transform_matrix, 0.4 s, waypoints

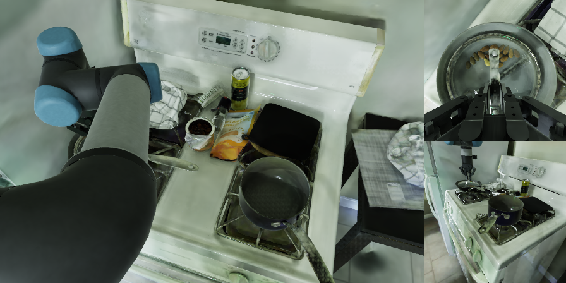R 545 436 123, 0 -1 -100, 66 -75 0, 15. Camera 147 -2 778, 57 19 -80, 31 -95 0
matrix: 0.748 0.664 -0.004 0.545 0.663 -0.748 -0.009 0.436 -0.009 0.004 -1.000 0.123; gripper: 0.015

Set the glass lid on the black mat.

matrix: 0.748 0.664 0.000 0.546 0.664 -0.748 -0.007 0.437 -0.004 0.005 -1.000 0.165; gripper: 0.000
